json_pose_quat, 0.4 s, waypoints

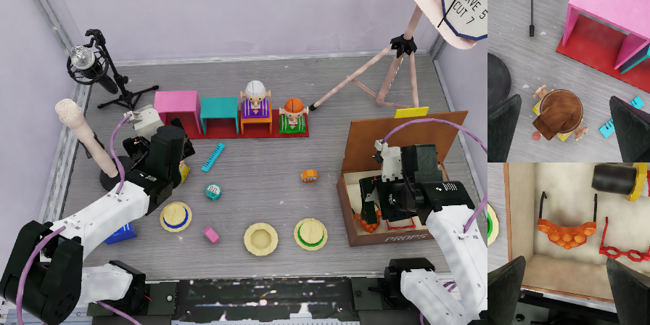R 170 -277 100, 42 18 -89, 20 -97 -10, 79. L 346 240 143, 86 30 -41, 37 -92 11, 85. Camera -167 13 957, 49 3 -87, -2 -100 -4
{"right": {"position": [0.170, -0.277, 0.100], "rotation": [0.072, -0.969, -0.087, -0.222], "gripper": 0.079}, "left": {"position": [0.346, 0.240, 0.143], "rotation": [0.056, -0.818, -0.191, -0.540], "gripper": 0.085}}

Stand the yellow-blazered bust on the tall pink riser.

{"left": {"position": [0.345, 0.239, 0.089], "rotation": [0.101, -0.853, -0.168, -0.484], "gripper": 0.086}}
